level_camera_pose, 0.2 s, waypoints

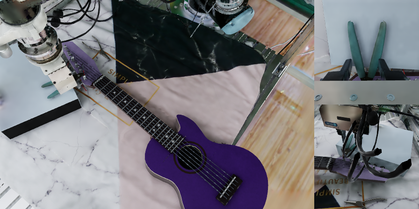R -234 676 425, 6 100 4, -55 0 83, 42. Camera 758, 5 88 47, 100 -6 0
R442669356506600504445500583042

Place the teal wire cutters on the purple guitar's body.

R440668355505600504445500583020
